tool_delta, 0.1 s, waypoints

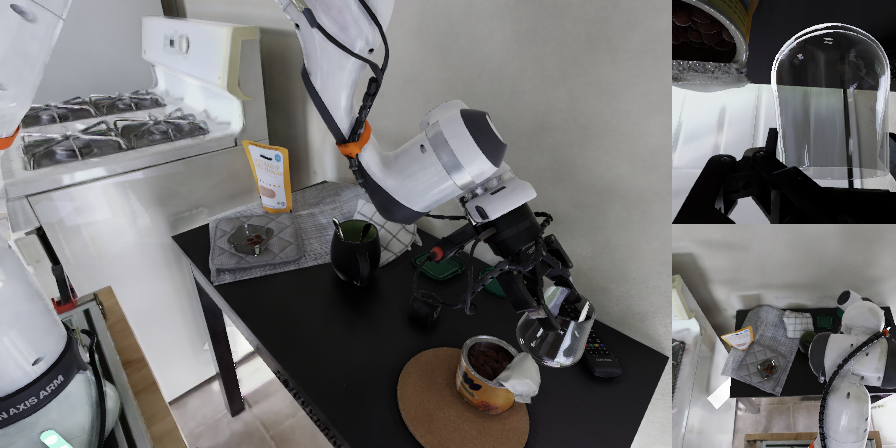R 327 386 367, 49 67 -56, 75 1 66, 78. Camera 507, 0 54 84, 100 0 0

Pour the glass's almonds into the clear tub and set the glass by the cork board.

R500521504496499496461
